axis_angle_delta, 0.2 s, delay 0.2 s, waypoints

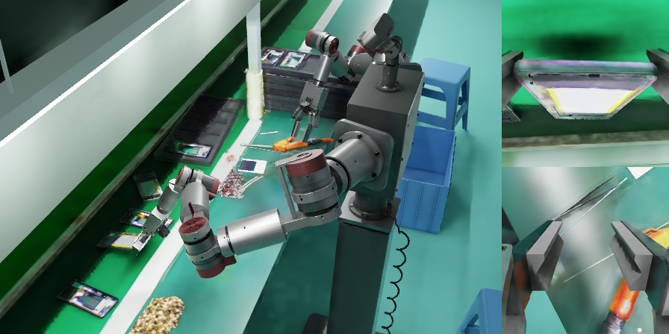R 276 -294 102, 18 38 -91, 91 -42 0, 39. L 579 355 5, 48 0 -88, 1 100 1, 80. Camera -254 1518 1251, 31 -77 -56, -93 -37 0

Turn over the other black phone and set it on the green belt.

right position: 0.0 0.0 -0.1; rotation: 0.56 -0.15 0.82 0.3; gripper: 4.0
left position: -0.4 -0.6 -0.6; rotation: -0.07 0.99 0.07 12.1; gripper: 7.4
